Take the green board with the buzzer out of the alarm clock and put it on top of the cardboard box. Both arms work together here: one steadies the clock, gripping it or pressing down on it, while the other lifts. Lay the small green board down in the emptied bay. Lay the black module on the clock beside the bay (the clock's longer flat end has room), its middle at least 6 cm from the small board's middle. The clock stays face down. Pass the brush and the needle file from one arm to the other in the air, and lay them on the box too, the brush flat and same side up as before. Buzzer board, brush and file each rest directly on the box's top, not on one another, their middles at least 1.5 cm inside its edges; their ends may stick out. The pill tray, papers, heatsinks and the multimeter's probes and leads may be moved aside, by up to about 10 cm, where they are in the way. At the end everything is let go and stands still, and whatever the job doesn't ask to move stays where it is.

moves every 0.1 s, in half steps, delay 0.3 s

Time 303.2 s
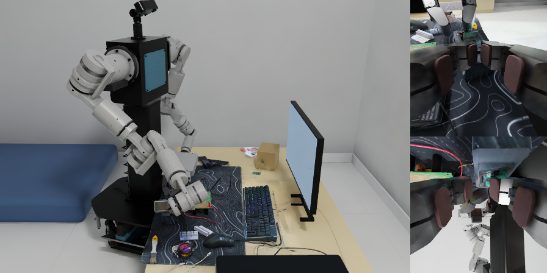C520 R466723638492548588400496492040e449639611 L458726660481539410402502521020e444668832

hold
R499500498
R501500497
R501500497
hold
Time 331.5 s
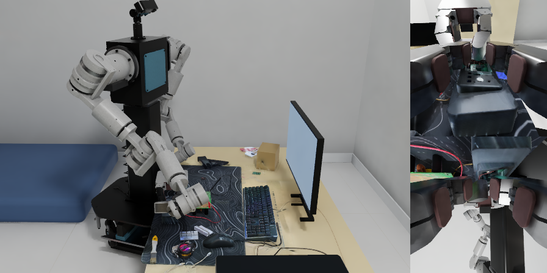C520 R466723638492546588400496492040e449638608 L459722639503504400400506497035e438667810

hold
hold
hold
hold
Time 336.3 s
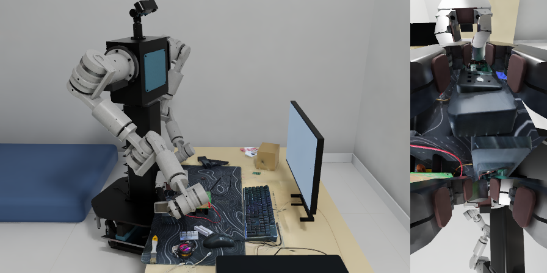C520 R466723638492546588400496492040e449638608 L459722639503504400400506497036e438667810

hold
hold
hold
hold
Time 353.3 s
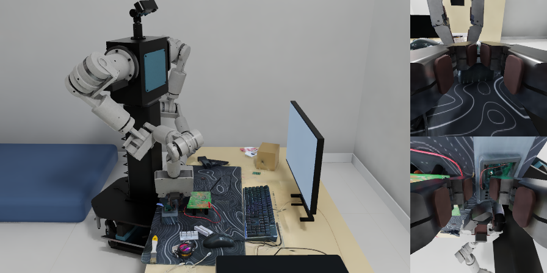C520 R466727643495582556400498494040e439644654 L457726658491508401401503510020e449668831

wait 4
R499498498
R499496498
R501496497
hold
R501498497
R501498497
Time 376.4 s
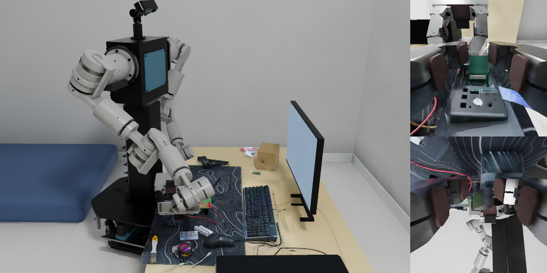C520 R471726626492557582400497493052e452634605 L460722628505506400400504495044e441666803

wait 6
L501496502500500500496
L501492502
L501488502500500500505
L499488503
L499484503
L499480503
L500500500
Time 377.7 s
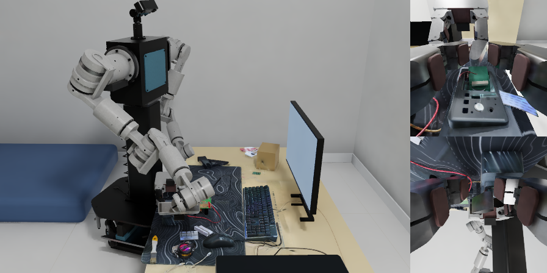C520 R471726626492557582400497493052e452634605 L461720628505506400400504495036e441666804

L500500500
hold
L503510501
L503514503
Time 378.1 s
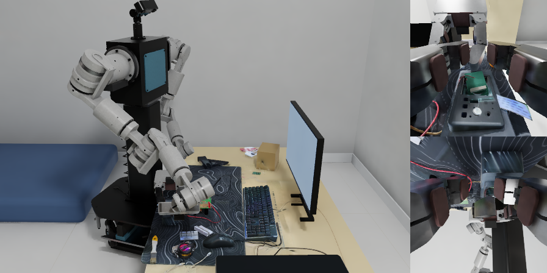C520 R471726626492557582400497493052e452634605 L460716628505505400400505495038e441667806

L501506502
hold
hold
hold
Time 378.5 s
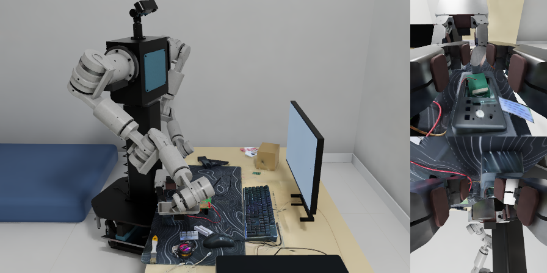C520 R471726626492557582400497493052e452634605 L461717629505506400400504495037e441667807

hold
hold
hold
hold
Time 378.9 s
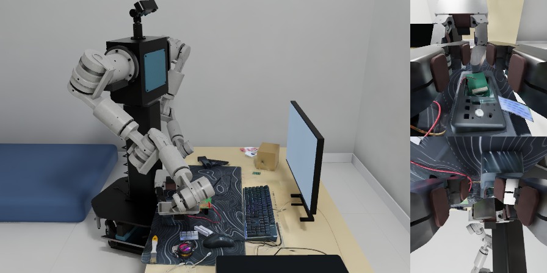C520 R471726626492557582400497493052e452634605 L461717629505506400400504495038e441667807

hold
hold
hold
hold
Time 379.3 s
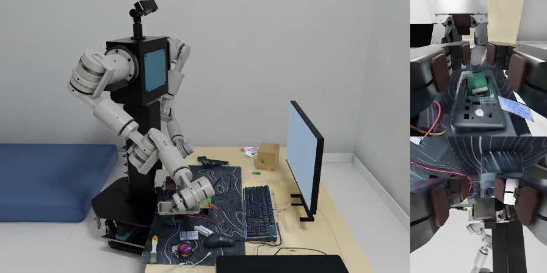C520 R471726626492557582400497493052e452634605 L461717629505506400400504495037e441667807

hold
hold
hold
hold
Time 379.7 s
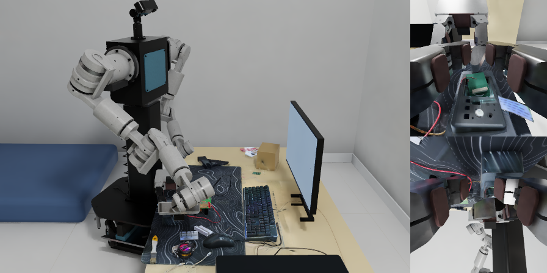C520 R471726626492557582400497493052e452634605 L461717629505506400400504495037e441667807

hold
hold
hold
hold
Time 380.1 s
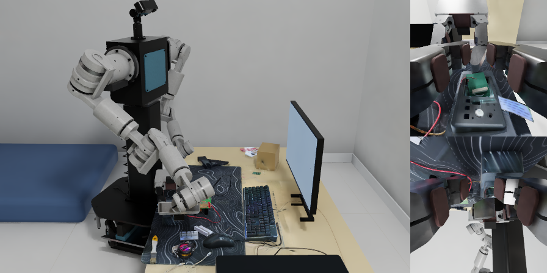C520 R471726626492557582400497493052e452634605 L461717629505506400400504495038e441667807

hold
hold
hold
hold
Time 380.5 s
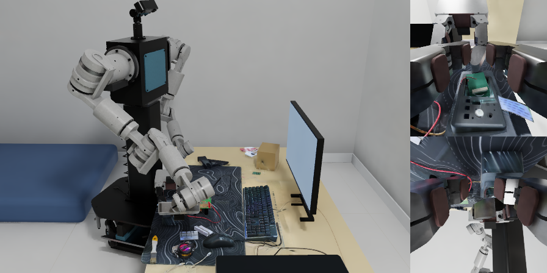C520 R471726626492557582400497493052e452634605 L461717629505506400400504495037e441667807

hold
hold
hold
hold
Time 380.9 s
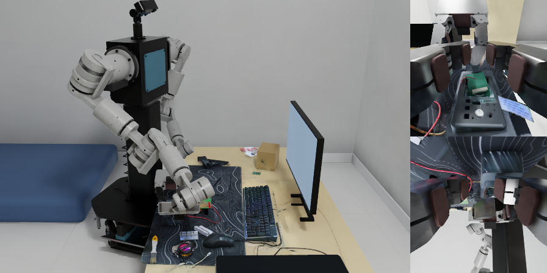C520 R471726626492557582400497493052e452634605 L461717629505506400400504495038e441667807

hold
hold
hold
hold
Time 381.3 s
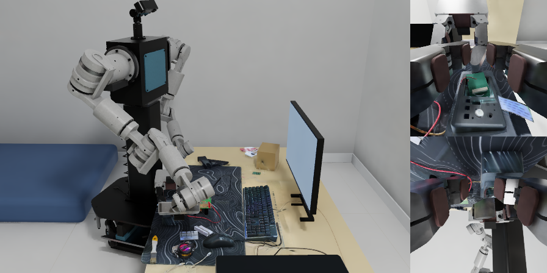C520 R471726626492557582400497493052e452634605 L461717629505506400400504495037e441667807

hold
hold
hold
hold
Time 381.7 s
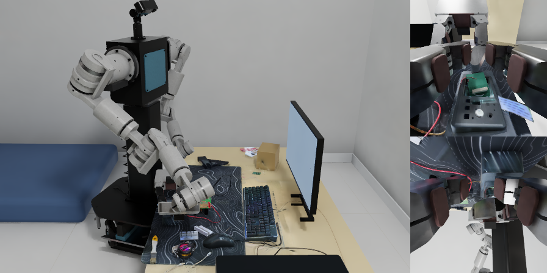C520 R471726626492557582400497493052e452634605 L461717629505506400400504495037e441667807

hold
hold
hold
hold
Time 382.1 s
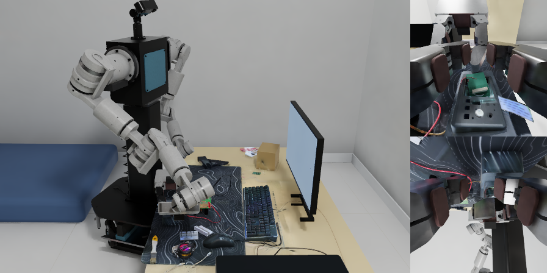C520 R471726626492557582400497493052e452634605 L461717629505506400400504495038e441667807

hold
hold
hold
hold
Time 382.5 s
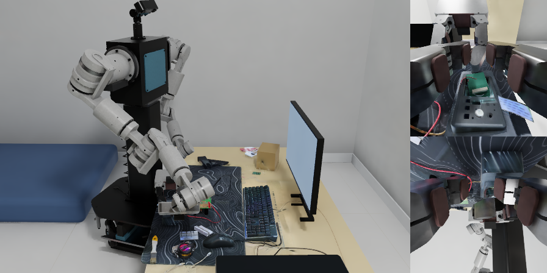C520 R471726626492557582400497493052e452634605 L461717629505506400400504495037e441667807

hold
hold
hold
hold
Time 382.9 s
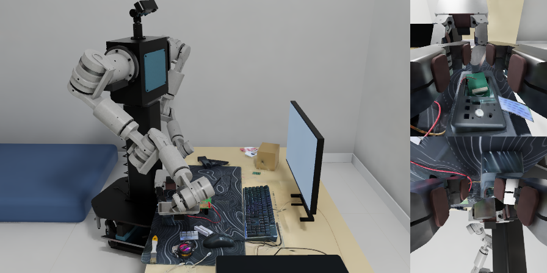C520 R471726626492557582400497493052e452634605 L461717629505506400400504495038e441667807

hold
hold
hold
hold
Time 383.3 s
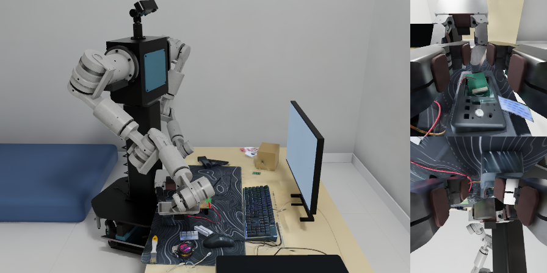C520 R471726626492557582400497493052e452634605 L461717629505506400400504495037e441667807

hold
hold
hold
hold
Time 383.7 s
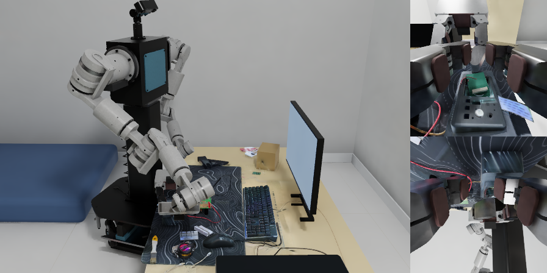C520 R471726626492557582400497493052e452634605 L461717629505506400400504495037e441667807

hold
hold
hold
hold
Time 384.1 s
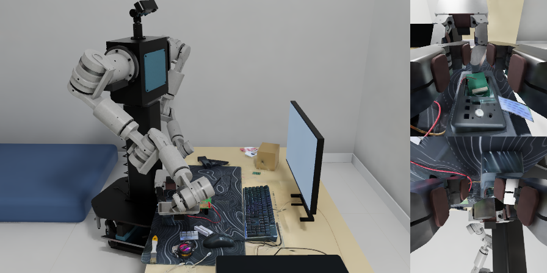C520 R471726626492557582400497493052e452634605 L461717629505506400400504495038e441667807

hold
hold
hold
hold
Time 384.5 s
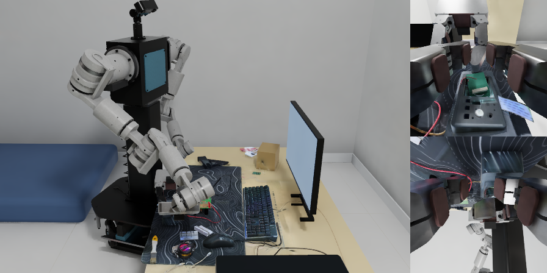C520 R471726626492557582400497493052e452634605 L461717629505506400400504495037e441667807

hold
hold
hold
hold
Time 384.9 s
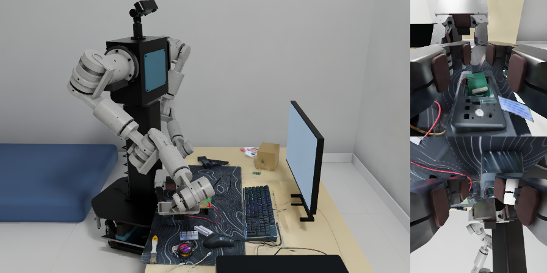C520 R471726626492557582400497493052e452634605 L461717629505506400400504495038e441667807

hold
hold
hold
hold
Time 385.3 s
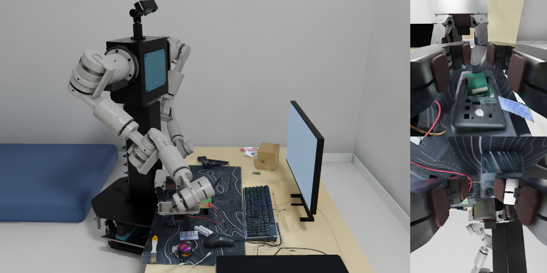C520 R471726626492557582400497493052e452634605 L461717629505506400400504495038e441667807

hold
hold
hold
hold
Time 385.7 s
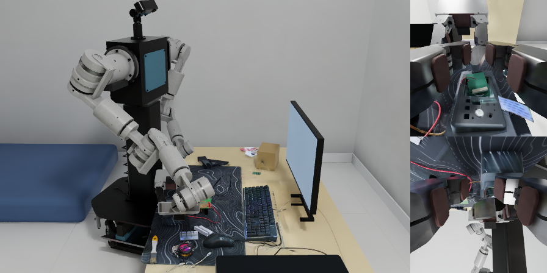C520 R471726626492557582400497493052e452634605 L461717629505506400400504495037e441667807

hold
hold
hold
hold
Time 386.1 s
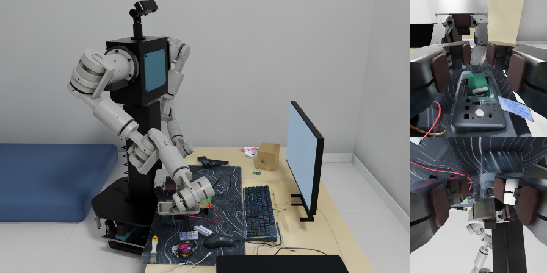C520 R471726626492557582400497493052e452634605 L461717629505506400400504495038e441667807

hold
hold
hold
hold
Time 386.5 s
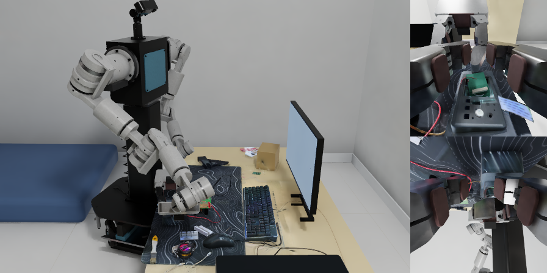C520 R471726626492557582400497493052e452634605 L461717629505506400400504495037e441667807

hold
hold
hold
hold
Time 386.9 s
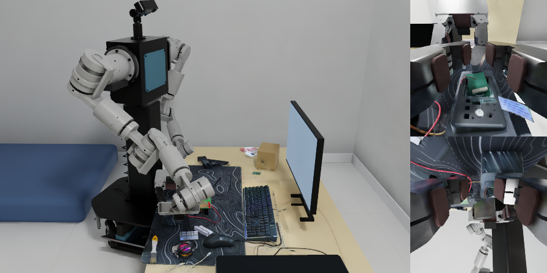C520 R471726626492557582400497493052e452634605 L461717629505506400400504495038e441667807

hold
hold
hold
hold
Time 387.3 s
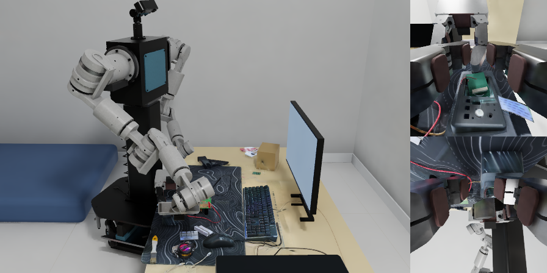C520 R471726626492557582400497493052e452634605 L461717629505506400400504495038e441667807

hold
hold
hold
hold
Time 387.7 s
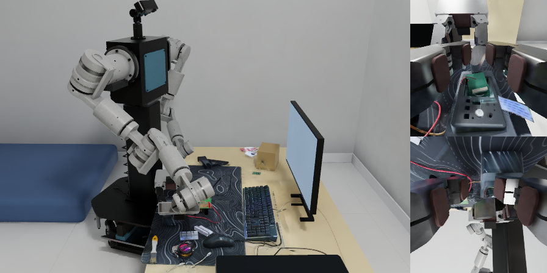C520 R471726626492557582400497493052e452634605 L461717629505506400400504495037e441667807

hold
hold
hold
hold
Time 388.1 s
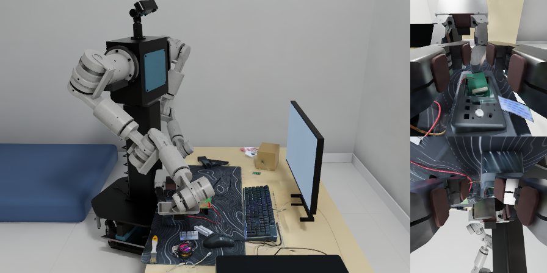C520 R471726626492557582400497493052e452634605 L461717629505506400400504495038e441667807

hold
hold
hold
hold
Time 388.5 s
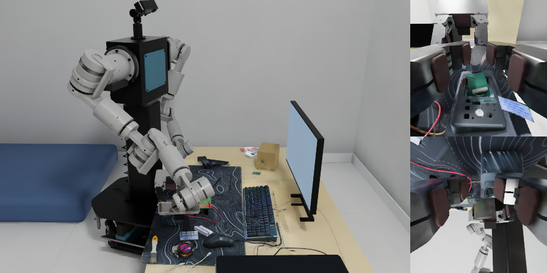C520 R471726626492557582400497493052e452634605 L461717629505506400400504495037e441667807

hold
hold
hold
hold
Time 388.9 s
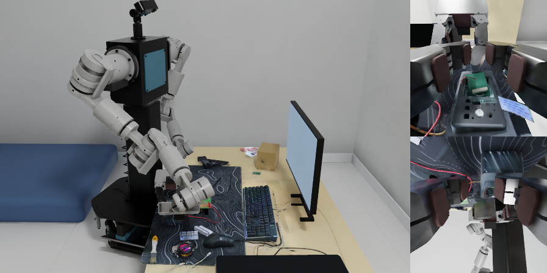C520 R471726626492557582400497493052e452634605 L461717629505506400400504495037e441667807

hold
hold
hold
L498500513500500500507
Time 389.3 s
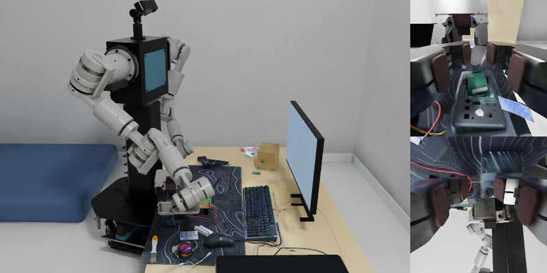C520 R471726626492557582400497493052e452634605 L461717629505506400400504495038e441667807

L497500527
L496502542502502499506
L494504551503502501506
R500494500 L495510557503506501500
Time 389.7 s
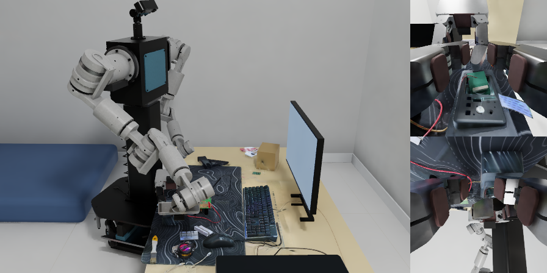C520 R471726626492557582400497493052e452634605 L461717630505506400400504495043e441667809

R500486500 L495514559504510501500
R498478501 L500514559506510500500
R497470503498500501500 L498512560507512502500
R496474514494500500493 L498516554506512500500
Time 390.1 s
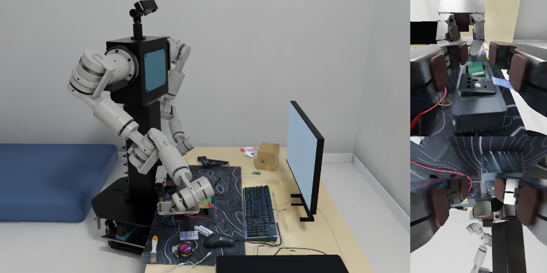C520 R471726626493557582400497493052e452634606 L459718641502508400400503499048e444668820

R496478525491500499493 L500518549506510498506e537494544
R494490538489498500500 L498520537504506501500e516496526
R494498542487498500500 L498522526
R494504542489500500494e485522577 L500520513
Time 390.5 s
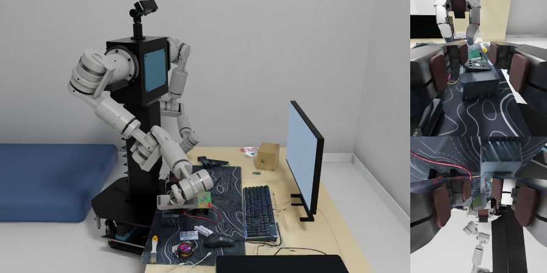C520 R470720627493560580400497493045e454634613 L459721652494513401400502506050e456668832

R495508540491500499495e476526566 L501518504e498500494
R490516533491500499500 L500516500
R500500500500500500500 L500500500500500500500
R500500500500500500500 L500500500500500500500
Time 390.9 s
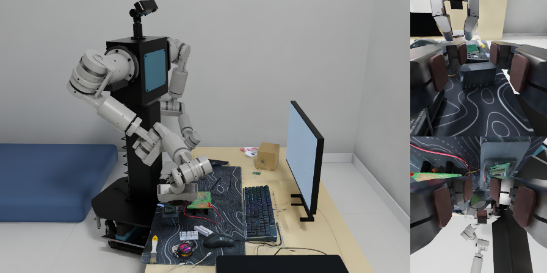C520 R469720635493566575400497493040e454636627 L459723656492513401400503509052e456668834

L505516509
R498502507 L501502504
L505514513507498502500
L503500508e508498512
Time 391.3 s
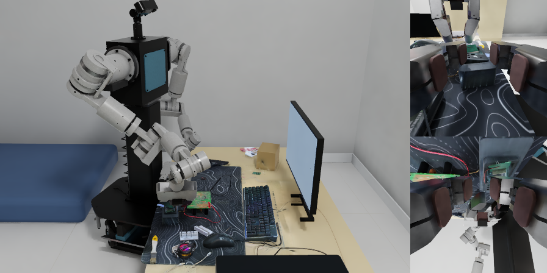C520 R469721637493568573400498493040e452637631 L458722655492512401400503509052e456668834

hold
hold
hold
hold
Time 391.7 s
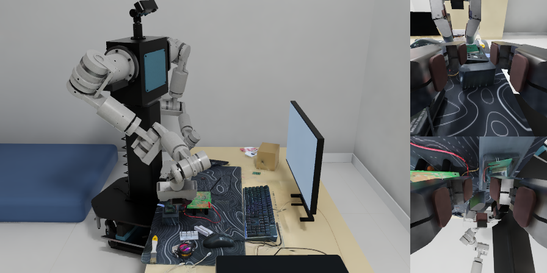C520 R469721638493568573400498493040e452637633 L459723656492514401400502508052e457668836

R498504507 L499498504
R498508513 L499496509
R498510518 L500502511
R496512518 L499508509
R496512514 L499512504
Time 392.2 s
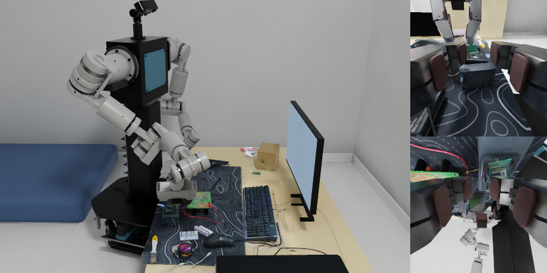C520 R468722638493568573400497493040e452637633 L459722657492514401400503508052e457667836

R499510509e487512505 L501514502
R499510504e487512500 L500514500
R496512501 L500514500
R500510500 L500512500
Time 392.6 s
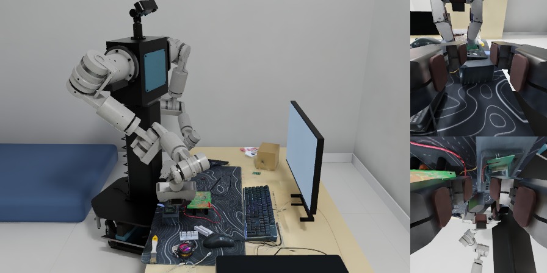C520 R468724641493568573400498493040e451638636 L458724658492514401400502508052e456667837

R500510500 L502512499
R499506498 L500508500
R499502496
R500500494
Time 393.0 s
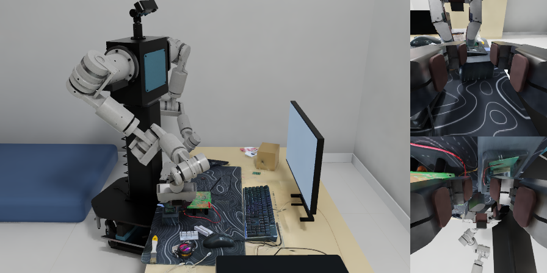C520 R468726642493568573400498493040e449640636 L458726658492513401400503509052e454668835

R502500493
R502500493
R500500494
R500500494
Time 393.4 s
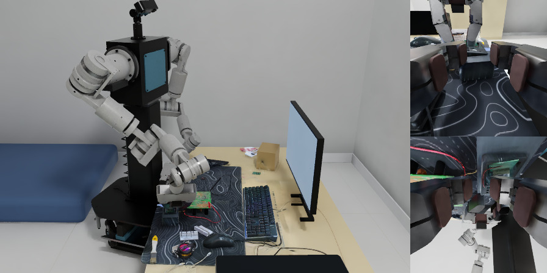C520 R468726641493568573400497493040e449640635 L458726658492513401400503509052e454668834

R500500494
R501500496
hold
hold
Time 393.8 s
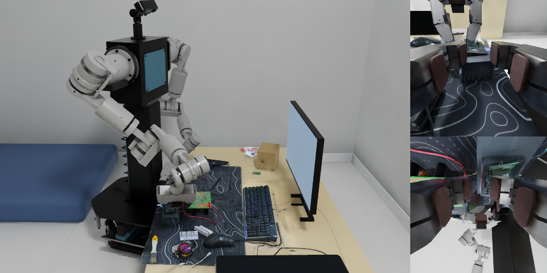C520 R468726640493568573400497493040e449640634 L458726658492513401400503509052e454668834

hold
R501500497
R501502496
R501500496
R501500496
R500496500
R501490504
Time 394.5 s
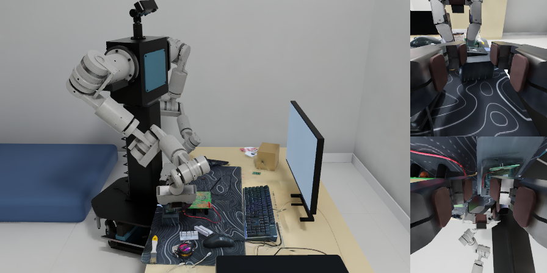C520 R468726639493568573400497493040e449640633 L458726658492513401400503509052e454668834

R501478502
R501470497
R505474485504498501505
R510478475509498501505
